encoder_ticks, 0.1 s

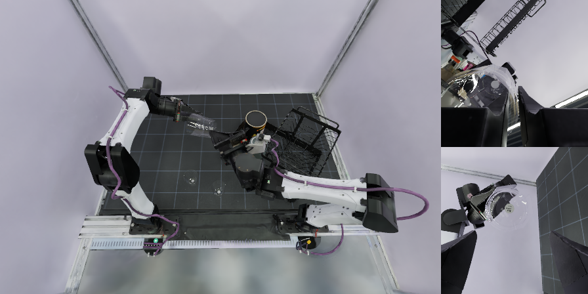R joints 69 74 49 17 50 81, 239 32 300, 94 33 -9, 0 -27 -96, 88. L joints -5 102 96 -60 67 -64, 340 103 311, 6 -93 -36, 65 -23 72, 8. Camera -111 15 856, 50 1 -87, -1 -100 -2
2839,2885,2600,2246,2622,2972,88,1985,3214,3143,1363,2808,1318,8

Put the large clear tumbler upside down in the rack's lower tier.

2848,2875,2600,2282,2604,2965,90,1983,3213,3149,1357,2838,1308,0
